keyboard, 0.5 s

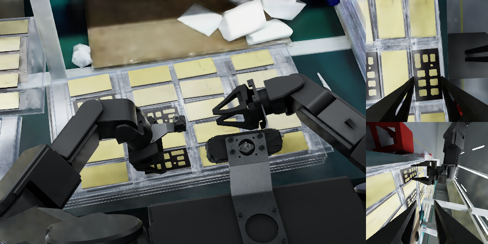R 78 1041 849, -95 26 -16, -26 -97 -4, 35. L -53 1133 798, 42 91 4, 13 -2 -99, 54. Camera 1170, 0 78 62, 100 0 0

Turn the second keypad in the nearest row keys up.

L> f1 s1 x12
